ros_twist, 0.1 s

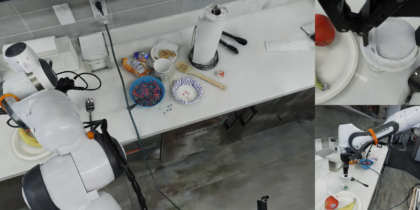R 574 322 137, 0 -3 -100, 74 -68 2, 70. Camera 101 -113 1037, 45 0 -89, 1 -100 0

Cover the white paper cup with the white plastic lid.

twist: {linear: {x: 0.000, y: 0.000, z: 0.000}, angular: {x: 0.00, y: 0.00, z: 0.00}}
gripper: {position: 0.059}
